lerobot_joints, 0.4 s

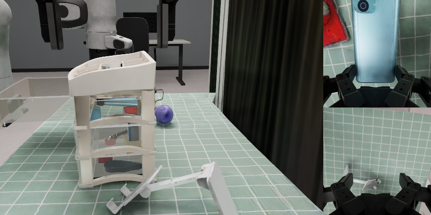R joints -8 -10 -12 -128 -2 119 21, 463 -421 293, 0 0 -100, -99 -10 0, 85. L joints 44 -8 -59 -160 -12 154 -41, 364 176 83, -2 4 -100, -15 -99 -3, 71. Camera 493 -677 308, 6 96 -29, 100 -6 0
{"right_j1.pos": -7.7, "right_j2.pos": -9.5, "right_j3.pos": -12.2, "right_j4.pos": -128.4, "right_j5.pos": -2.4, "right_j6.pos": 119.0, "right_j7.pos": 20.9, "right_grip.pos": 100, "left_j1.pos": 43.6, "left_j2.pos": -8.0, "left_j3.pos": -59.4, "left_j4.pos": -160.0, "left_j5.pos": -11.5, "left_j6.pos": 153.7, "left_j7.pos": -41.1, "left_grip.pos": 84}

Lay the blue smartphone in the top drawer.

{"right_j1.pos": -7.7, "right_j2.pos": -9.5, "right_j3.pos": -12.2, "right_j4.pos": -128.4, "right_j5.pos": -2.4, "right_j6.pos": 119.0, "right_j7.pos": 20.9, "right_grip.pos": 100, "left_j1.pos": 25.8, "left_j2.pos": -40.5, "left_j3.pos": -43.0, "left_j4.pos": -156.2, "left_j5.pos": -28.5, "left_j6.pos": 119.6, "left_j7.pos": -23.6, "left_grip.pos": 37}
